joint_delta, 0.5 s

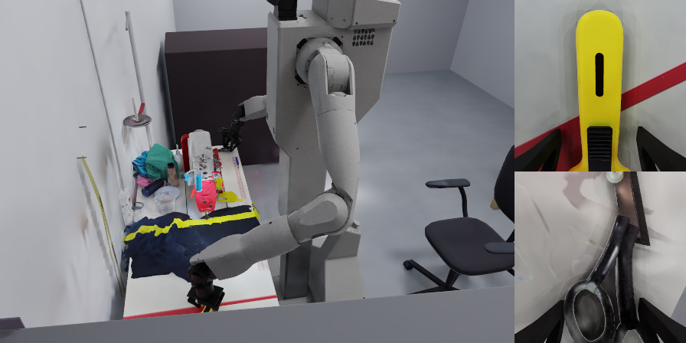R joints 34 -30 -24 80 7 -12 49, 252 -586 15, 42 21 -88, 47 -88 1, 60. L joints 6 49 -31 -73 -45 -22 61, 438 455 16, -4 -8 -100, -87 50 0, 61. Torso joints -100. Base. Camera 423 1340 1170, -14 -81 -56, -99 17 0

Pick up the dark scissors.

R512503495512501490504460 L494507503480511505514501 B500500500
